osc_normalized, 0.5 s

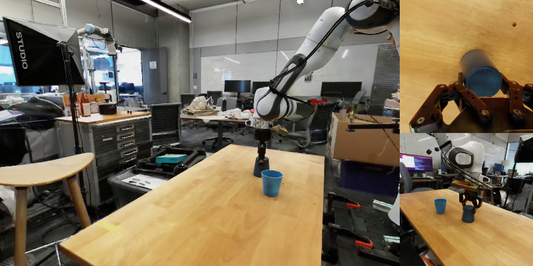R 508 -159 56, 0 1 -100, -27 96 1, 64. Camera 252 812 400, 51 -84 -20, -86 -52 0

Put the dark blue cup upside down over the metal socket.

[0.000, 0.000, 0.000, 0.000, 0.000, 0.000, -0.82]
